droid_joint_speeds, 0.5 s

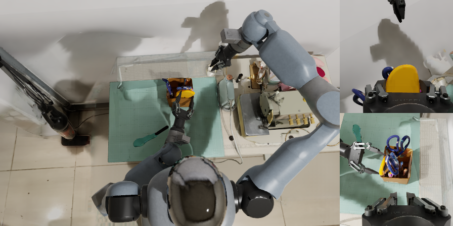R joints -113 -51 85 77 55 -20 -76, 530 -148 299, -2 37 -93, 100 7 0, 18. L joints 61 -66 22 -120 15 28 -30, 461 -39 167, 95 -30 1, -25 -80 -54, 68. Camera 37 49 1267, 29 0 -96, -5 -100 -1

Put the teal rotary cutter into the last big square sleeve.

[0.00, 0.00, 0.00, 0.00, 0.00, 0.00, 0.00, 0.82, 0.02, 0.26, -0.07, -0.16, -0.11, -0.15, 0.15, 0.34]
